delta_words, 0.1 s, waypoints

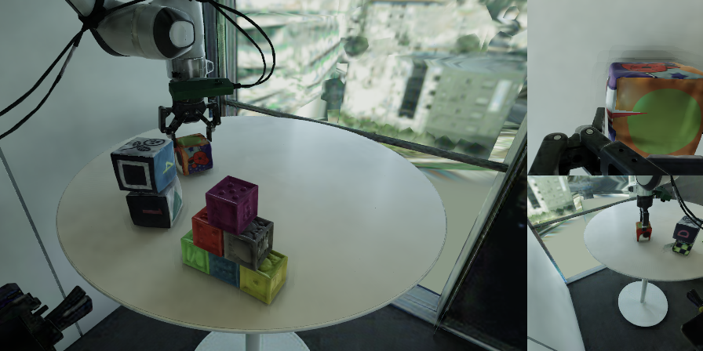R -174 322 722, 0 100 0, -88 0 -47, 88. Camera 389, 2 49 87, 100 -3 0

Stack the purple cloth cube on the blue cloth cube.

R right 1 down 11 near 2 ccw 1
